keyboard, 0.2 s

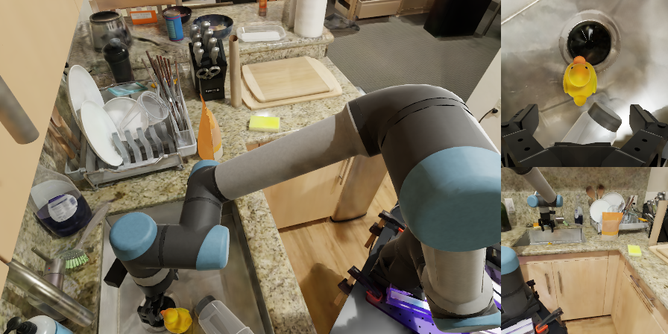R -198 732 258, -1 100 0, 24 0 97, 85. Camera 754, 0 74 68, 100 0 0

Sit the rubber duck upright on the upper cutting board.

> a4 f44 s1
